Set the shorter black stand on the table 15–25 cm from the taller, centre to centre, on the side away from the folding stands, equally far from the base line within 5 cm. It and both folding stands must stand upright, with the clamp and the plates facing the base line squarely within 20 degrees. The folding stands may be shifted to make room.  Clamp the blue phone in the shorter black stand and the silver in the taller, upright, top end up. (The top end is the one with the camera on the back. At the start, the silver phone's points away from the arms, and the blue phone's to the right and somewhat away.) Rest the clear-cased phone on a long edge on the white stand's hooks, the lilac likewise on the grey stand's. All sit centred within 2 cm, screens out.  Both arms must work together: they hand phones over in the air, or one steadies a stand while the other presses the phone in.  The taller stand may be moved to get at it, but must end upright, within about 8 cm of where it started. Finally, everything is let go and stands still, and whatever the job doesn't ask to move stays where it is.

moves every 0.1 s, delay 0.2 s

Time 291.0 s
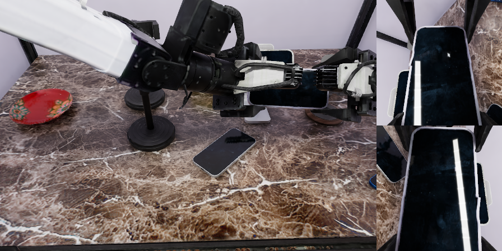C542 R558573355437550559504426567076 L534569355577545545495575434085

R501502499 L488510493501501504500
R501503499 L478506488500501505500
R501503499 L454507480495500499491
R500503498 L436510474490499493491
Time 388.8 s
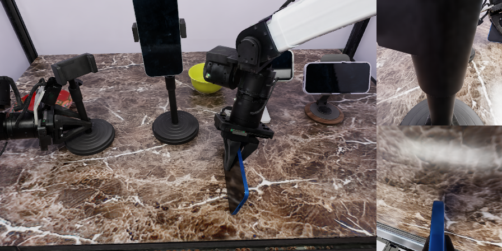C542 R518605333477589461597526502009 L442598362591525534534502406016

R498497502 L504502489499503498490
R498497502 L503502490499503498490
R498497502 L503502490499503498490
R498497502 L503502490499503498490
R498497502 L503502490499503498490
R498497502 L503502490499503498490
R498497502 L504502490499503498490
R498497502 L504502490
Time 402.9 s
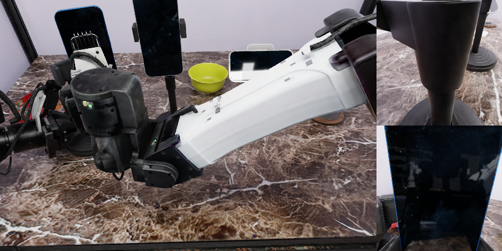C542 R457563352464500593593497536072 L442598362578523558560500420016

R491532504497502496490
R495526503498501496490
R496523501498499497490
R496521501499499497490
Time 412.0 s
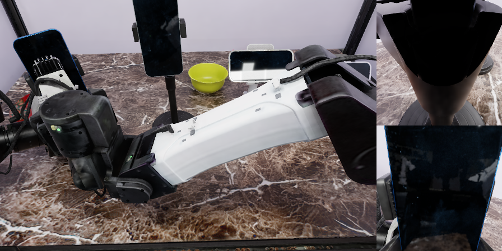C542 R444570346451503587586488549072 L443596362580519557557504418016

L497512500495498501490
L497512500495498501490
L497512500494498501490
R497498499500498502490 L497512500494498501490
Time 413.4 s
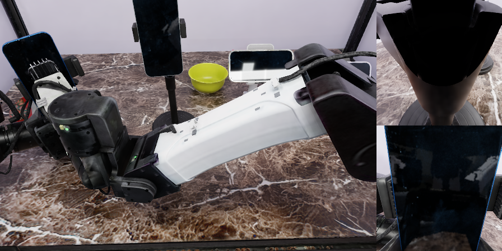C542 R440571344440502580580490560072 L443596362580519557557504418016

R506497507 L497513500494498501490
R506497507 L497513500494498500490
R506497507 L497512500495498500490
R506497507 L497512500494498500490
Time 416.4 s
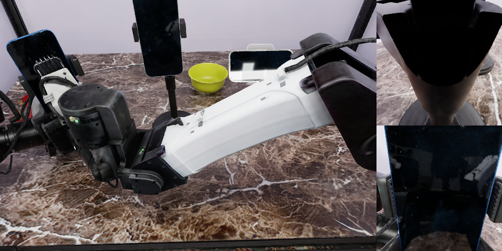C542 R441571346438503578578489562072 L443596362580519557557504418016

R501499507500499502490 L497512500495498501490
R502499506 L497512499495499501490
R503500507498499504490 L497512499495499501490
R505501508496499505490 L497512499495499501490
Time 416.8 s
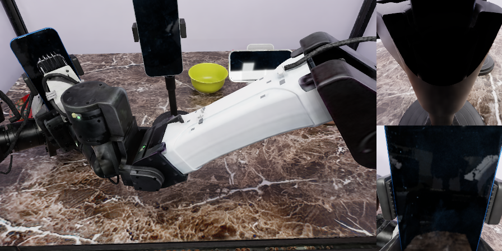C542 R442570348439503579578489561072 L443596362580519557558503419016

R507502509495500506490 L497510499496499501490
R509503510494500508490 L497509498496499501490
R511504511493501508490 L498507498496499502490
R512504513493503509490 L497506498496499502490
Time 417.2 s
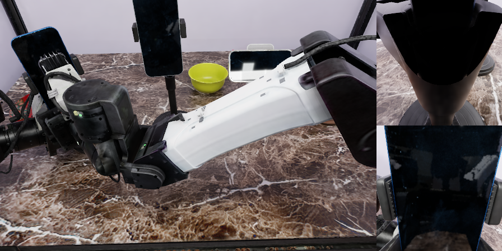C542 R442570348437503578577491563072 L443596362580519557558502419016

R512504513494504508490 L497506498496499501490
R511504511495504506490 L497506497497500500490
R511504511496504505490 L499505496
R511504511496504505490 L499505496
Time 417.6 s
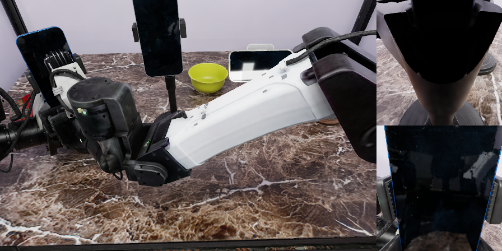C542 R442571348436503577577496564072 L443596363579521558559502419016

R511504511497504504490 L499505496
R511503511497504504490 L499505496
R511503511497505504490 L499505496
R509503510498505503490 L499505496
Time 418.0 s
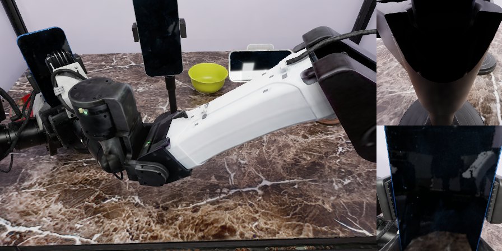C542 R442571348435503576576498565072 L443596363579521558559502419016

R507502507499504502490 L499504496497501499490
R506502506499504500490 L499504496497501499490
R505501505500503499490 L499503496
R504501504501503498490 L499502496
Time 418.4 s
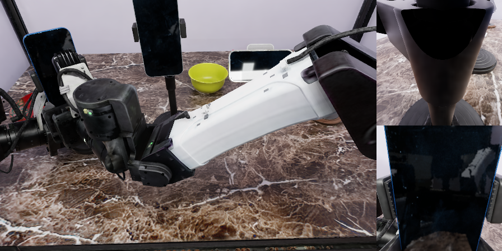C542 R443571349435503576576502565072 L443597363579522558559502419016

R503501504501502498490 L500502496
R502500503 L500501497
R502500502 L500501497
L500500498
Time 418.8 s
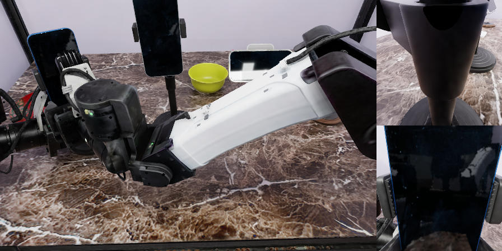C542 R444571349437503577577503563072 L443598362579522557558502419016

hold
hold
hold
R500499500501500499514
R500499500501500499514
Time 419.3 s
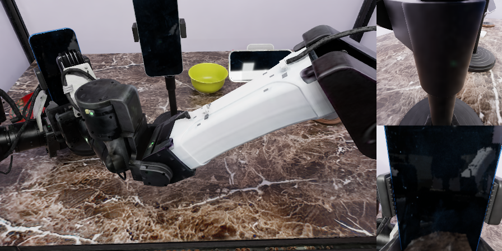C542 R444572350437503578578503563072 L443598362579523557558501419016

R500499500501500499513
R499505499
R497515499499499496500
R497520499498499495500
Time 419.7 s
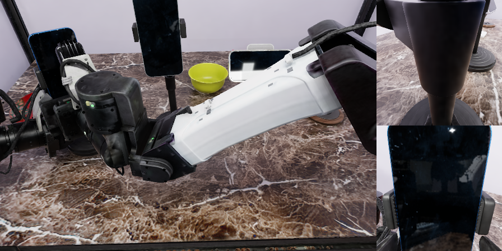C542 R444567350438500579579504562085 L442598362579523557559500419016

R497519499498499495500
R497519499499499496500
R497517499499499496500
R497515499499499497500
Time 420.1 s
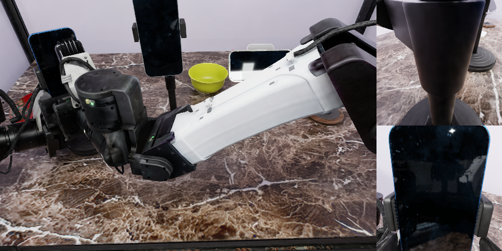C542 R444567350438500579579503562085 L442598362579523557559500419016

R497514499
R498513499
R498509500
R499503500
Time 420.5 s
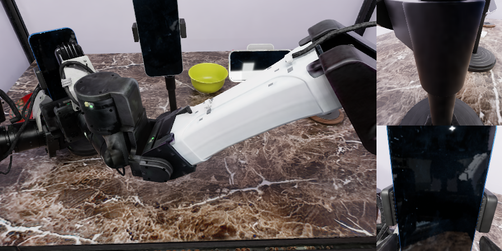C542 R444569350438502579579502562085 L442598362579523557559500419016

R499497500
R499495500
R499494500
R500494500
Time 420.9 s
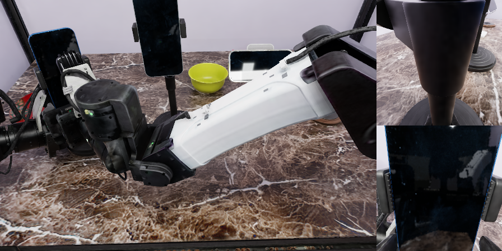C542 R444572350438504578579500562085 L442598362579523557559500419016

R499495500
R500495500
R500495500
R500495500
R500495500
R507496491500500502510
R514497481500500501510
R526494465500500501506
R536485453
R539464445500501504500 L501497500
R540448445501501507500 L501493500
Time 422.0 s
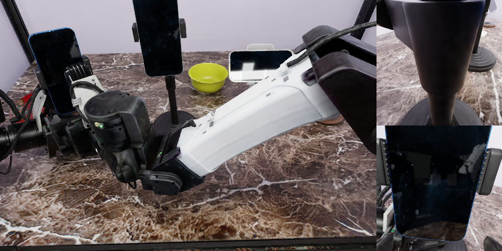C542 R449578347438507578578497563094 L442598362579523557559500419016

R534450460501503508500 L501493500
R530464475500504506500 L501493501
R521483489500505503500 L501493502503506500490
R516498497500504499500 L502492503503511500490
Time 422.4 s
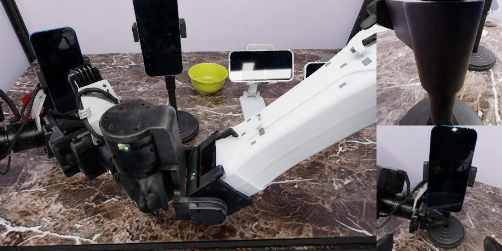C542 R457566329435504576576500565094 L442598361578525558560498420016

R513502500500504499500 L503491503503516499490
R511500501500503499500 L504490503503520499490
R510500500 L505491502504521498490
R510500500 L505491500505521498490
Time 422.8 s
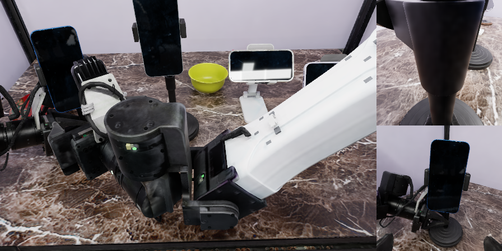C542 R459563328436503577577502564094 L442598362581526553555497417016

R508498500 L505491499505521498490
R506494500 L504491498505520498490
R503492500 L504491497504519497490
R501495500 L503492496504517497490
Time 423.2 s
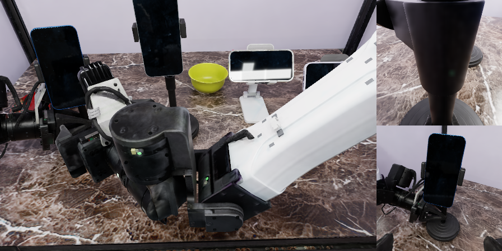C542 R462565328438504578578500562094 L442598363588526540542498409016

L503492496504516496490
R499504499 L503493495504515496490
R499504499 L503493495503515495490
R499504499 L503494495503514494490
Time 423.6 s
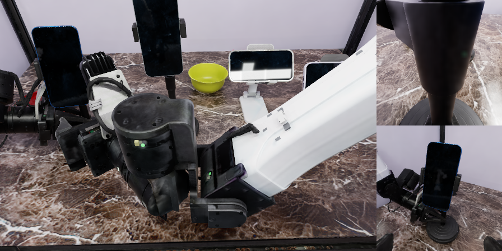C542 R462562329438503579579502562094 L442598364592528529530498405016

R499504499 L503495496503513494490
R499504499 L503495496503512494490
R499504499 L502495496502511494490
R499504499 L502496496502510495490
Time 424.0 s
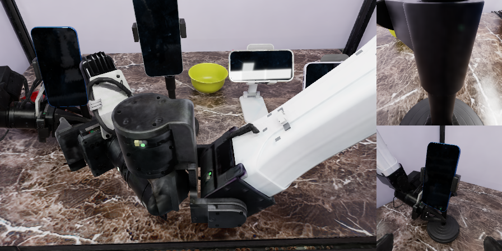C542 R462562329438503579579502562094 L443598364594527518519499402016

R499504499 L501496496502508495490
R499504499 L501496496501505496490
R499503499 L501495497501503496490
R499503499 L501495499501502497490
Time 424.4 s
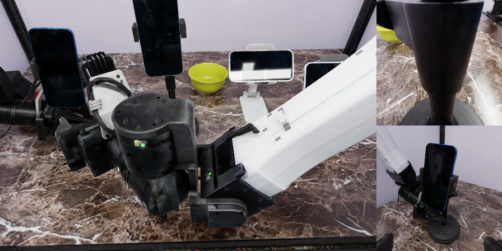C542 R462562329438503579579502562094 L443598364596525510511500401016

R499503499 L500495501501501497490
R499503499 L500496503501500497490
R499503499 L500496503501500497490
R499503499 L500496504501499497490
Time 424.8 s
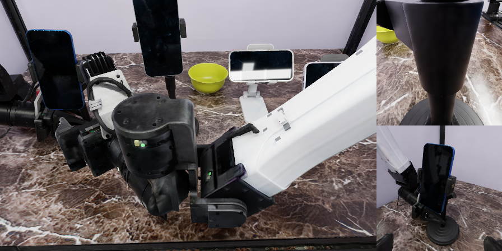C542 R462562329438503579579502562094 L443598362596525508508500400016

R499503500 L500496503501499497490
R500503500 L500496503
R500503500 L501496503
R500503500 L501496503
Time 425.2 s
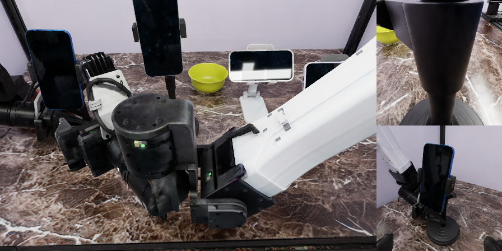C542 R462562328438503579579502562094 L443598362597525508508500400016

R499503500 L500496503
R500502500 L500496502
R500502500 L500497501
R500502500 L500497501
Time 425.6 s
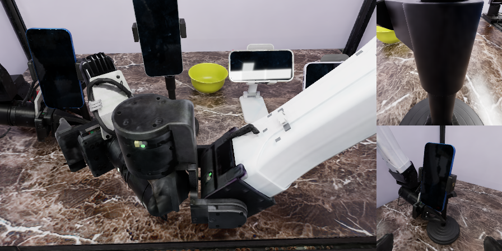C542 R462562328438503579579501562094 L443598363597524508509499400016

R500502500 L501497500
L501496500
L501496500
L500497500
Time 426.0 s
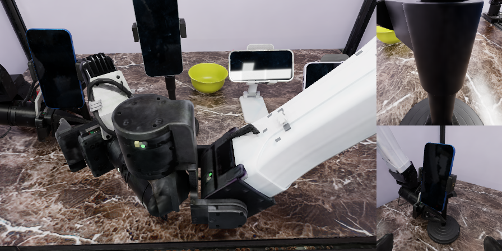C542 R462563328438503579579501562094 L443598363597524509509500400016

L500497500
L500497500
L500497500
L500497500500501499514
L500497500500501499513
L500497500500500499512
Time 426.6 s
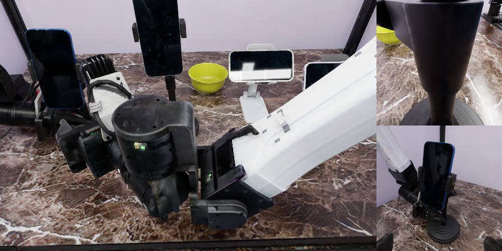C542 R462563328438503579579501562094 L443598363597524509509500400016

L499505502501500504500
L486507500502497507512
L473504498501493507512
L459498494501486507521
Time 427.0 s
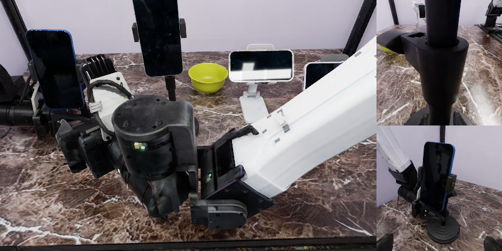C542 R462563328438503579579501562094 L444595362598516509509498400029

L453492488500481507514
L464491484499482507513
L476493487499485507505
L490502493498492506500
